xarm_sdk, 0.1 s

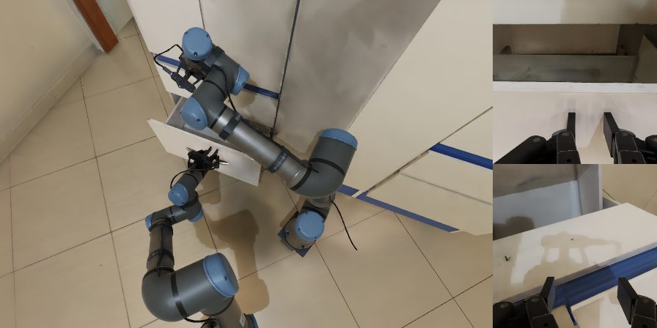R 664 -376 608, 45 -24 -86, 89 21 41, 60. L 541 -276 297, 31 -86 -41, -94 -35 0, 28. Camera 81 4 1301, 27 -30 -91, -74 -67 0
right.set_servo_cartesian([664.3, -375.9, 608.2, 154.4, 17.8, 95.2])
right.set_gripper_position(586)
left.set_servo_cartesian([541.1, -276.0, 296.8, 179.7, -65.9, -69.4])
left.set_gripper_position(272)

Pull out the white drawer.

right.set_servo_cartesian([664.3, -375.9, 608.4, 154.4, 17.8, 95.2])
right.set_gripper_position(579)
left.set_servo_cartesian([545.5, -289.4, 294.9, 179.3, -65.8, -69.1])
left.set_gripper_position(270)
